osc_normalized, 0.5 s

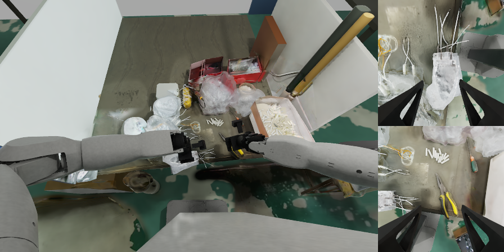R 451 -177 130, 41 11 -90, 25 -97 0, 85. L 398 69 93, 6 -17 -98, -99 -16 -3, 75. Base. Head 0 63. Camera 160 58 880, 45 0 -89, -1 -100 -1

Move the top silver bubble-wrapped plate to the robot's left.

[0.000, 0.000, 0.000, 0.000, 0.000, 0.000, -0.87, -0.119, 0.031, -0.099, 0.023, 0.059, -0.003, -0.66, 0.000, 0.000, 0.000, 0.000, 0.000]
